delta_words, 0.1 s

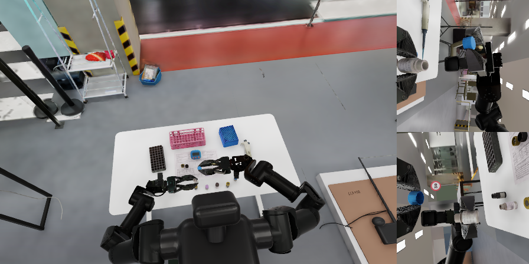R -22 1120 483, -98 18 -3, 1 -12 -99, 20. L -45 1207 440, 99 2 13, 13 -5 -99, 21. Camera 1366, -2 84 54, 100 3 0

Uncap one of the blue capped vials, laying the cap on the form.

R left 2 up 2 away 12 tipaway 3 cw 9 tipright 1 close 13 L left 13 down 18 near 3 tipnear 2 ccw 9 tipleft 2 close 14
